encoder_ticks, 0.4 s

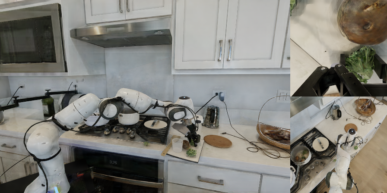R joints -13 56 -8 -56 10 127 -15, 816 -243 21, 26 -4 -97, 14 99 0, 44. Camera 54 -817 515, 54 83 -18, 84 -55 -1
1904,2680,1954,1412,2167,3490,1877,44

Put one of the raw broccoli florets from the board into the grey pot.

1905,2661,1950,1417,2166,3466,1883,4
